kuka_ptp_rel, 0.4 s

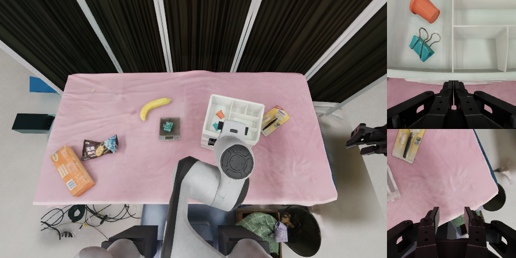R joints 0 -23 -32 -131 -12 111 -42, 364 -513 350, 0 1 -100, -47 -88 -1, 35. L joints 58 -33 -107 -134 -44 158 -50, 428 -151 180, 40 -9 -91, -23 -97 0, 1. Camera 229 -31 839, 36 0 -93, 0 -100 0

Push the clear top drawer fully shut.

R: GRIP(35.5)
L: PTP_REL {A1 -1.29, A2 0.15, A3 1.07, A4 -0.59, A5 0.19, A6 -0.24, A7 -0.20}
L: GRIP(41.4)
